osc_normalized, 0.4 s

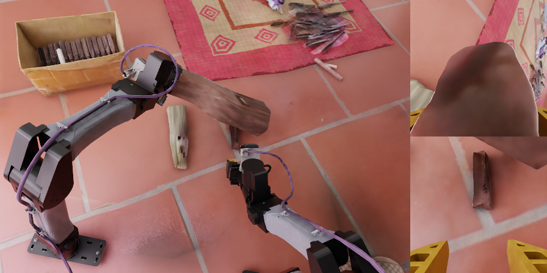R 345 -141 72, 78 19 -59, 24 -97 0, 45. L 506 140 197, 78 -5 -63, 58 -33 74, 74. Camera 1 1 865, 45 -2 -89, 18 -98 11

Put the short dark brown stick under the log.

[-0.002, -0.004, -0.001, 0.001, -0.001, -0.004, 0.01, -0.014, 0.003, -0.012, 0.012, 0.013, 0.001, 0.15]
